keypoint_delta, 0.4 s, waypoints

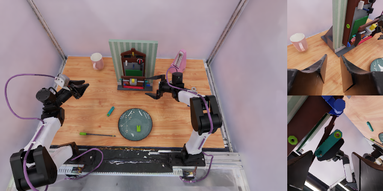R 43 760 510, -85 36 39, -3 70 -72, 85. L -295 661 457, 61 -4 79, 79 0 -61, 29. Camera 917, 2 86 50, 100 -2 0

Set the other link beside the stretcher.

R509498499500495504499502499 L509502494495506507485509508
